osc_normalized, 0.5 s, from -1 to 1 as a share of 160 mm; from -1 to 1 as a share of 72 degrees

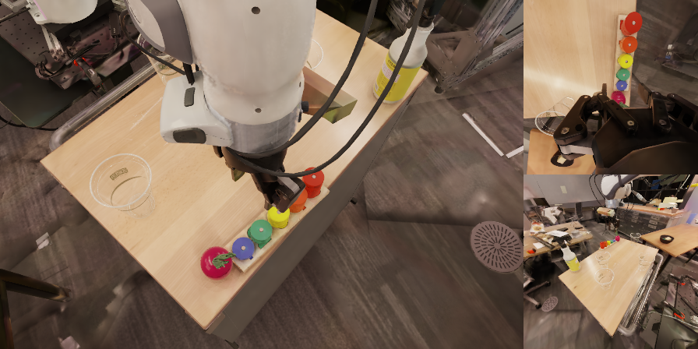R 752 -114 146, -1 -1 -100, 100 -3 -1, 62. Camera 897 -267 601, -30 34 -89, 74 67 1

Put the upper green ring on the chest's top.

[0.108, -0.036, -0.290, -0.001, 0.000, -0.015, -0.42]
